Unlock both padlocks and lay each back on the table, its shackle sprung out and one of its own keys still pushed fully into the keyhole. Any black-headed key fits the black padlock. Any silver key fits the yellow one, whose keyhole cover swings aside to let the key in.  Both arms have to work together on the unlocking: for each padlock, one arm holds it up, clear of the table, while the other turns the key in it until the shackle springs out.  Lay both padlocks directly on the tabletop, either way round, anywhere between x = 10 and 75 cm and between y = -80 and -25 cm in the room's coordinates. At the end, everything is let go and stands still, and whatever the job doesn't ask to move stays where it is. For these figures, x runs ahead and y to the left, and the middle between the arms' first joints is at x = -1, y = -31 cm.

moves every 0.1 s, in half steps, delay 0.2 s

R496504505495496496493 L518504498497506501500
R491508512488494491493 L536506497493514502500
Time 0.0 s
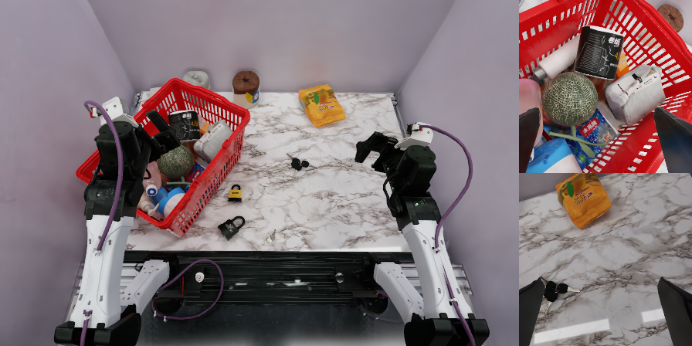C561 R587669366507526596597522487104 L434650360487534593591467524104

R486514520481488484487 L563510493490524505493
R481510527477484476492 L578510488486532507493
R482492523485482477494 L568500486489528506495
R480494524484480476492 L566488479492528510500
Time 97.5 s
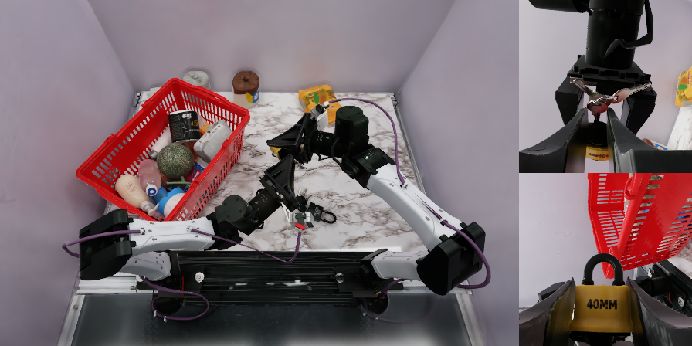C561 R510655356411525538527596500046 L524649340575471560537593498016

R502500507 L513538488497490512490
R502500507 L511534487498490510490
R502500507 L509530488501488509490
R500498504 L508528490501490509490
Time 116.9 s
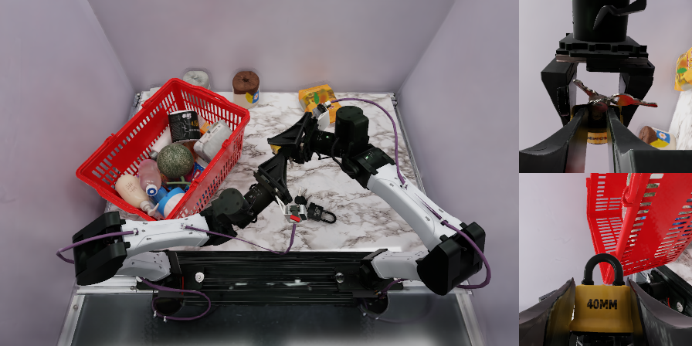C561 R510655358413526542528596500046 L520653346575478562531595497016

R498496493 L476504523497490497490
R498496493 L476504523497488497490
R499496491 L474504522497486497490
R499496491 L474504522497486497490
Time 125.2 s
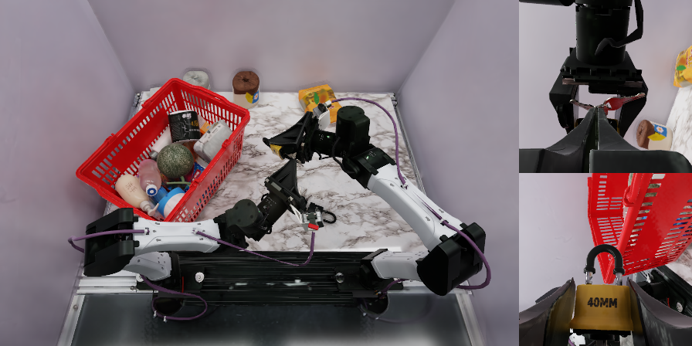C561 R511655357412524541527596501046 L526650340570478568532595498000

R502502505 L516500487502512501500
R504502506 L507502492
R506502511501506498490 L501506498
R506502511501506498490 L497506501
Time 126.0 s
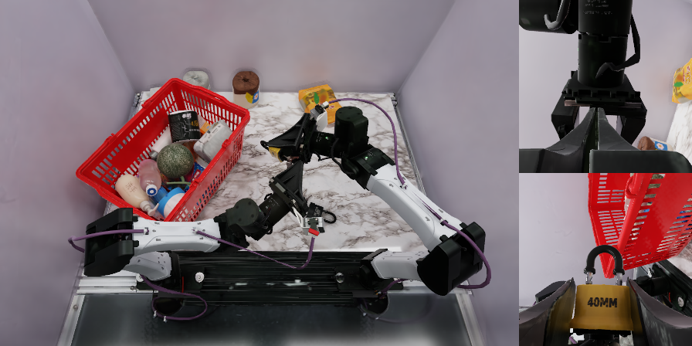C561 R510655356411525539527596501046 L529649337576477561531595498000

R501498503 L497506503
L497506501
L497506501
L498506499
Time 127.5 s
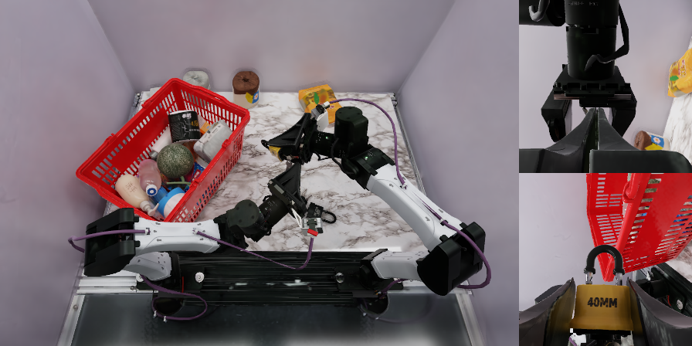C561 R510655356412525540528596500046 L528653338575480563529596497000

L483490510
L483490510
L485492511
L486492507
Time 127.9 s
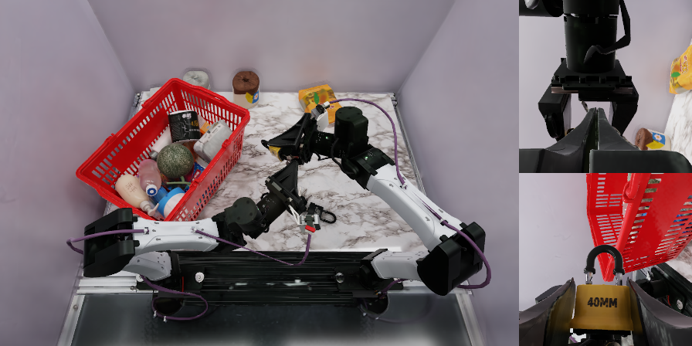C561 R510655356412525540528596500046 L527653340574480564529596497000

L486494509
L482494512
L482494512
L481494516
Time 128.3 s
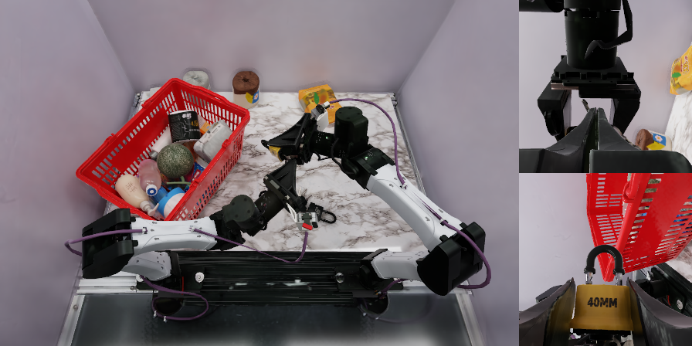C561 R510655356412525540528596500046 L526653341575479563529596497000

L477494519
L477496521
L473496524
R499496497 L470496527499494497500
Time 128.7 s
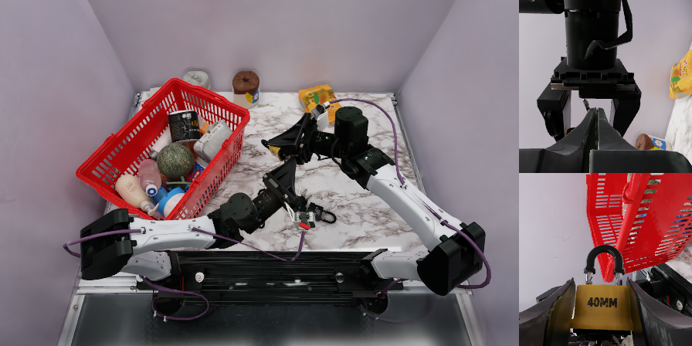C561 R510655357412525541528596500046 L526653342577479560529596496000

R500496496 L467496528499492497500
R500496496 L468498526499490497500
R500498496 L500500500500500500500
R500498496
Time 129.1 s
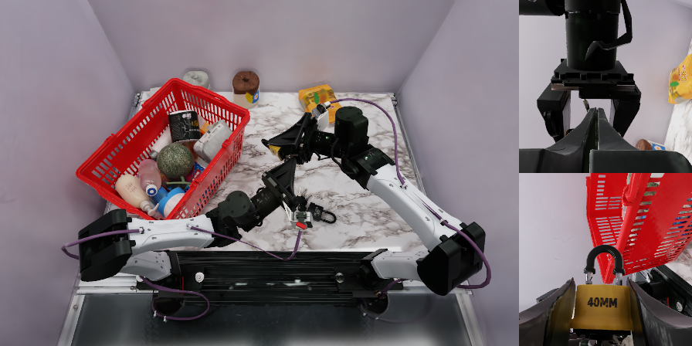C561 R510655357413525541528596500046 L526653342579478557529596496000

R500498496
R500498496
L496500505
L496500505
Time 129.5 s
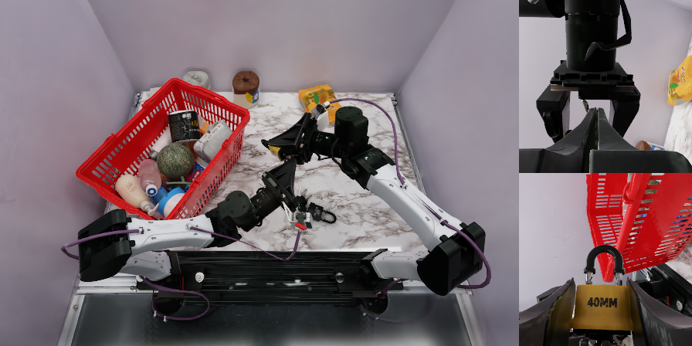C561 R510655357412525541528596501046 L526653341580478556529596495000

L496500505
L506498491
L516496481
L514496458
L511492440
R503508514504506495490 L486486426
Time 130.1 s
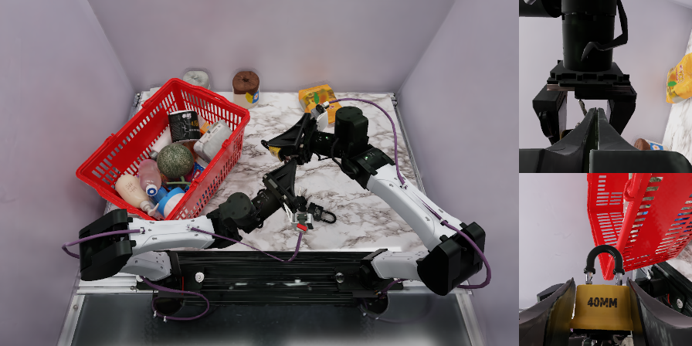C561 R510655356411525539527596501046 L527654340579480558528596495000

R504518523509506493490 L461490424506502496500
R504524527513508490490 L442492434506500496500
R506546545523510481490 L452484458507500494532
R509570564531512471490 L472478478507500494532
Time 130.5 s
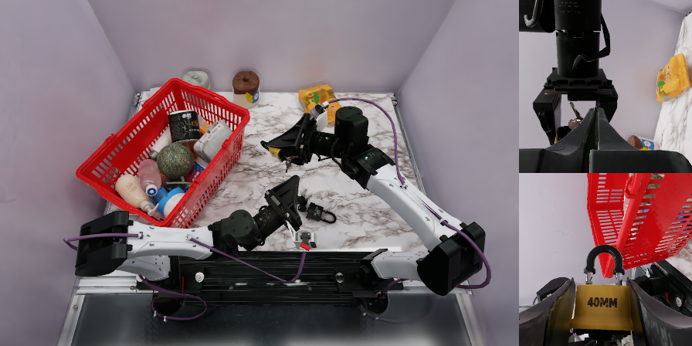C561 R510655355411525538528596503046 L526657330579482558527596493000

R508566561525512474490 L490484492505500498527
R511582569529514471490 L497490492506502500500
R515588570533514466490 L497490490506504500500
R519596576539512462490 L500490489507504498500
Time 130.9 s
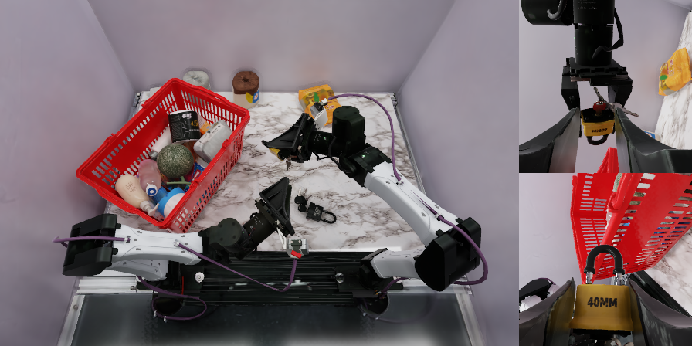C561 R510660360414528542536592513046 L521656327578480560529595494031

R523606582541512456490 L500490489505504498500
R528610582540512453490 L500490489505506498500
R532608577541512452490 L501490492503504497500
R535602574541510450490 L500492496
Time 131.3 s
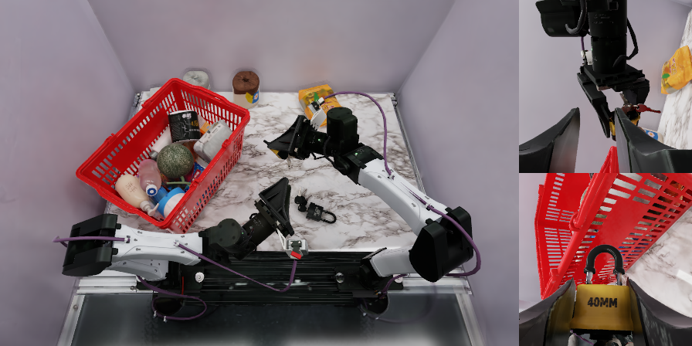C561 R512671367419534549550582526046 L521656327578480559528596496031

R540598574541508450490 L501496496
R544598573541506450490
R548600570540506447490
R550600565537504446490
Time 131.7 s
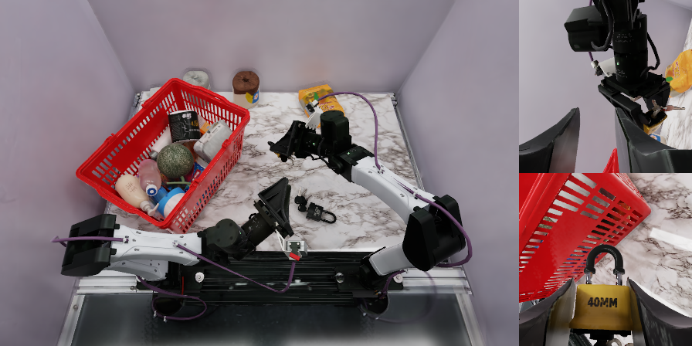C561 R516683375427540556566565539046 L521654326578478558530595497031

R549596562537502446490 L502504501
R552594559535502445490
R556594559535502445490
R557598557532500442490
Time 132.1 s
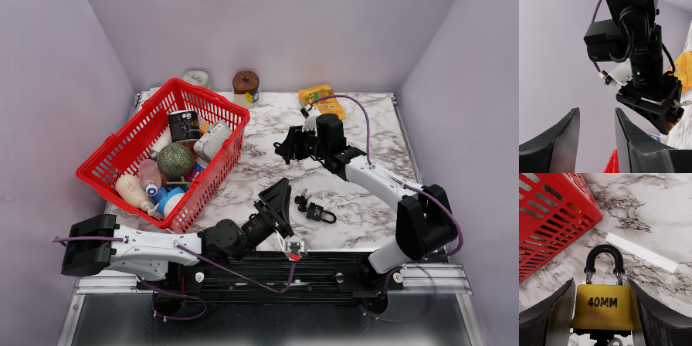C561 R521694382436547561577542548046 L521654326578478558530595497031

R556600559532500442490
R546578546524502456490
R535576542518502464490
R525572540515504472490
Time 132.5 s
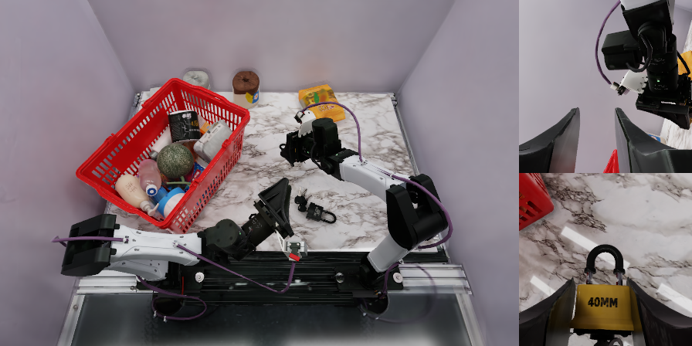C561 R526706388445552566582516555046 L521654326578478558530595497031

R511574547513504479490
R503582546508506486490
R497576546506506490490
R492560546509506493490
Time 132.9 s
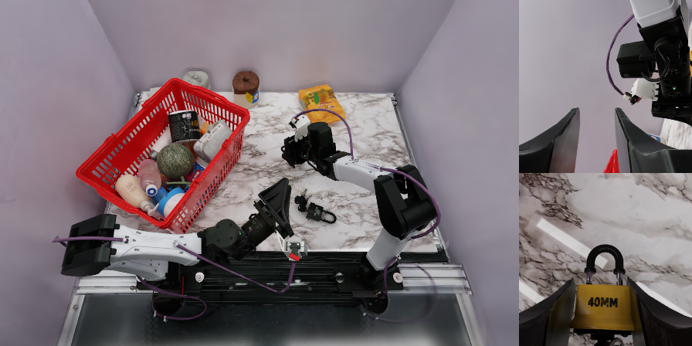C561 R528716392449555567582505558046 L521654326578478558530595497031

R491536546510506495490
R490520548514506497490
R492508548513506499490
R494510543513506499490
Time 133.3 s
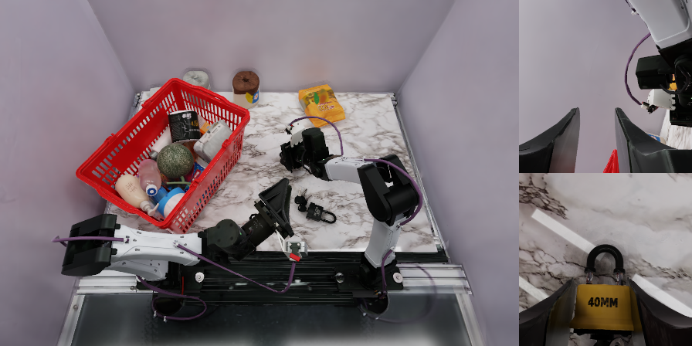C561 R527727394451558565582504557046 L521654326579478558529596496031

R496514537510506497490
R497514529509506495490
R500514528509506495490
R500514526508506497490
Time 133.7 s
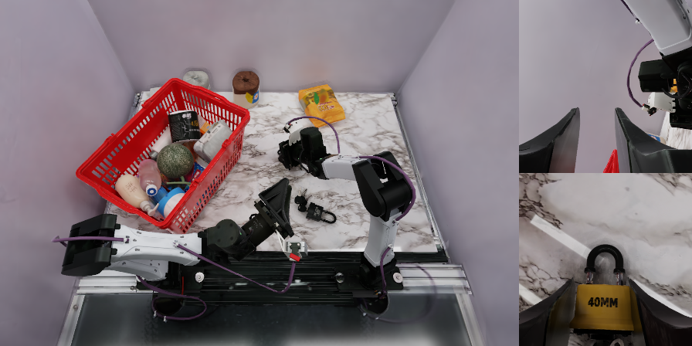C561 R526729398451556567582504557046 L521654326579478558529596496031

R499518525508506497490
R499518523508506497490
R503518520506506496490
R505516515504506495490
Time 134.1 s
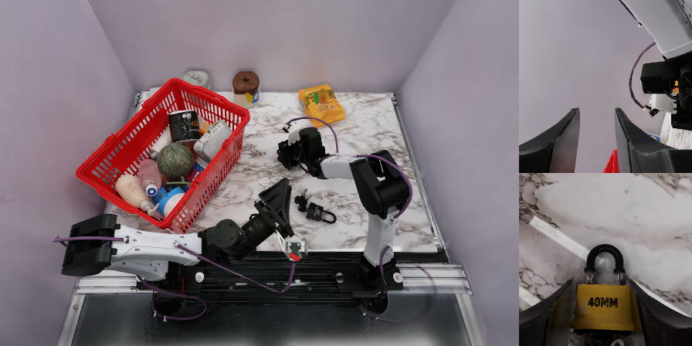C561 R525730399451555567582503557046 L521654326579478558529596496031

R506516513504506495490
R506516513502506494490
R506516513502506494490
R505514510502506494490
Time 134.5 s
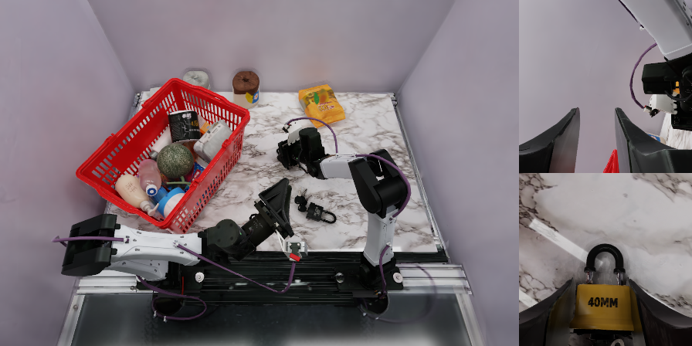C561 R525730400450554568582503557046 L521654326579478558529596496031

R507514505500504494490
R505514498500504496490
R504512495
R504512495
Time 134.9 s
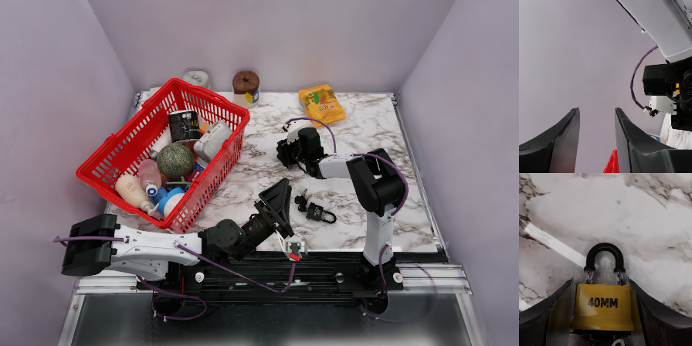C561 R525730402452553570583501555046 L521654326579478558529596496031

R505512493494500498521
R505512493494500498521
R503512493494500498520
R503508493
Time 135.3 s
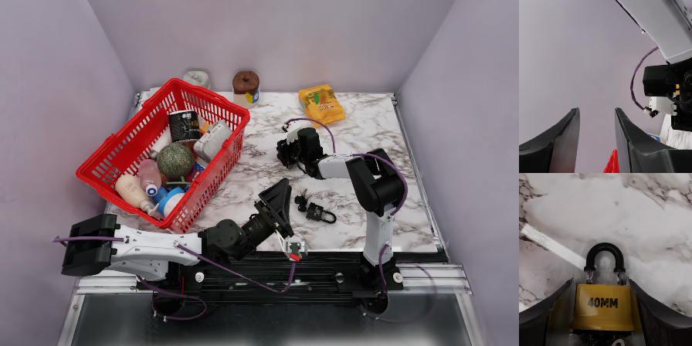C561 R525731402454553571584500555055 L521654326579478558529596496031

R502506494
R502506494
R502506494
R504490489
R506474485
R513446477
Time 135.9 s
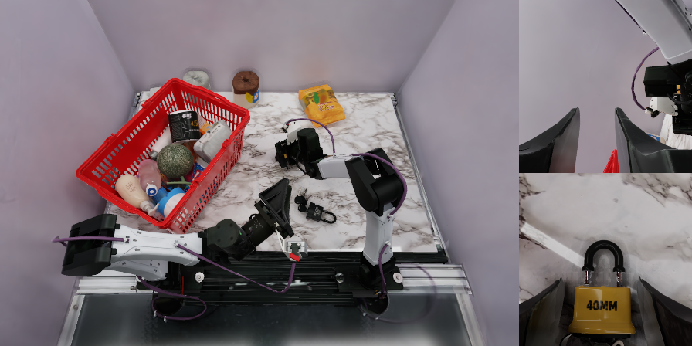C561 R525731402454553571584500555066 L521654326579478558529596496031

R516418470
R520386467
R517362468507498505500
R520358465507498505500
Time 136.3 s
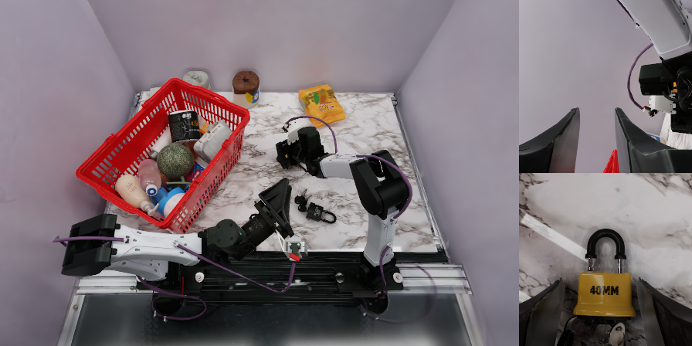C561 R527728399455557569584500555066 L521654326579478558529596496031

R523366464
R518406475
R511438487
R506468496
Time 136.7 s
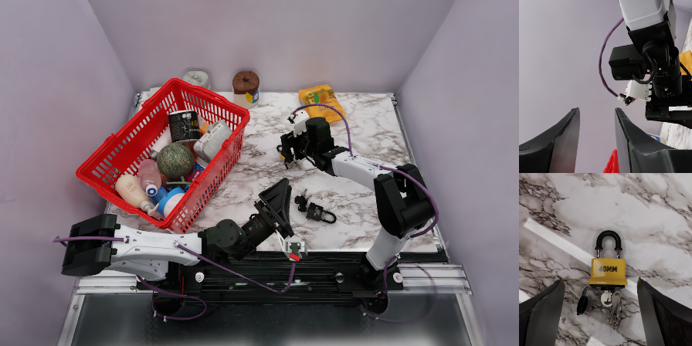C561 R529709394454555570584500555066 L521654326579478558529596496031

R505482498
R504476501
R500474504507498503500
R498472506507498503500
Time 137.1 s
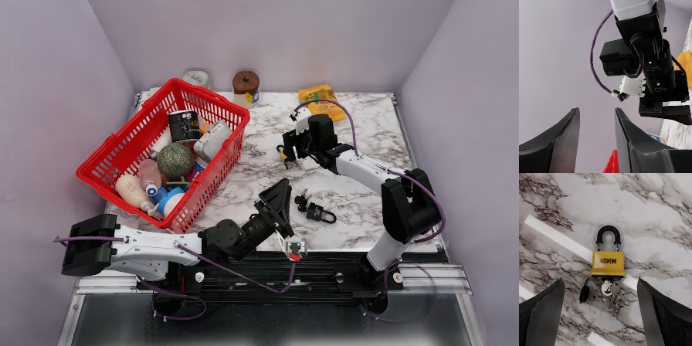C561 R530707393455557569584500555066 L521654326579478558529596496031

R494474504507498503500
R496480505505500504500
R497488503
R497494503
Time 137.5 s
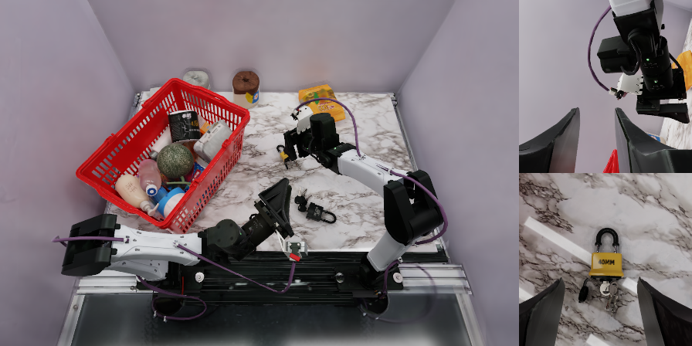C561 R531705393454556569583500555066 L521654326579478558529596496031

R499498504
R499498504
R499498504
R499498504
R499498504
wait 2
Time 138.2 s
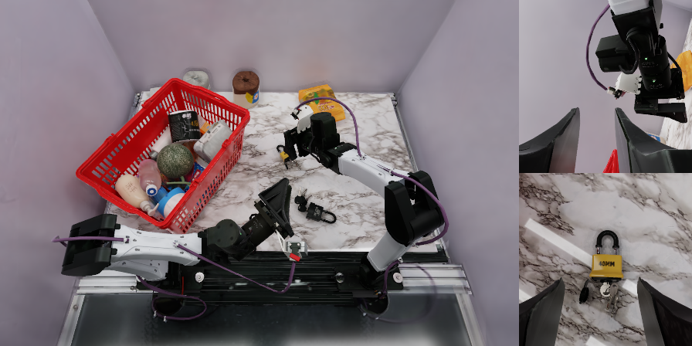C561 R530704393454555570583500555066 L521654326579478558529596496031

hold
hold
hold
hold
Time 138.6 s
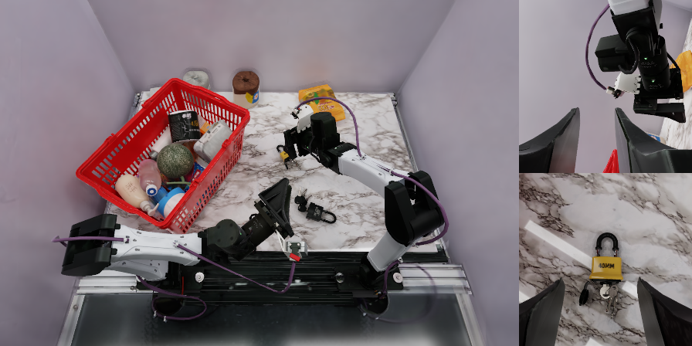C561 R530703394454554570583500555066 L521654326579478558529596496031

hold
hold
hold
hold
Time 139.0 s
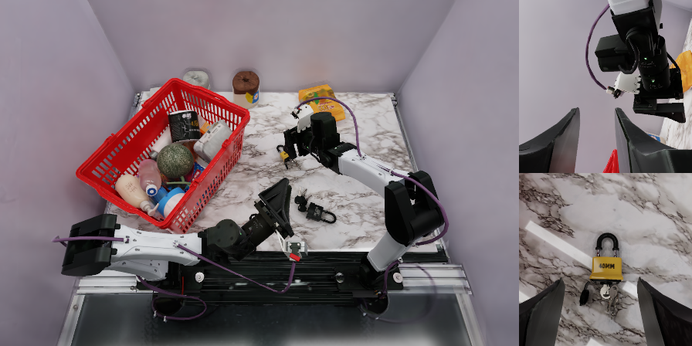C561 R530703394454554570584500555066 L521654326579478558529596496031

hold
hold
hold
hold
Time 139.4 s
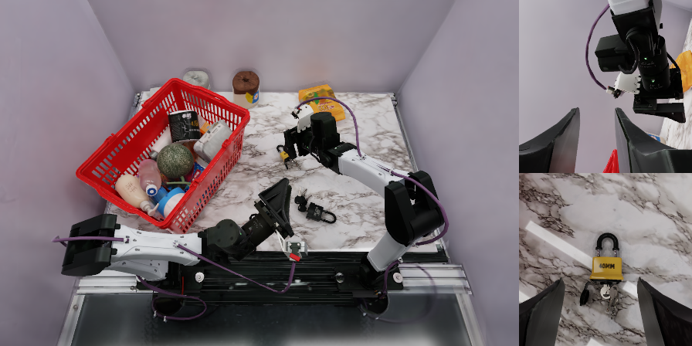C561 R530703394454554570584500555066 L521654326579478558529596496031

hold
hold
hold
hold
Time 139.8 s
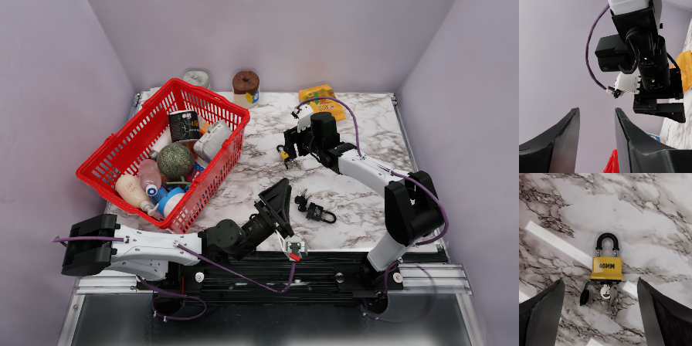C561 R530703394454554570584500555066 L521654326579478558529596496031

done
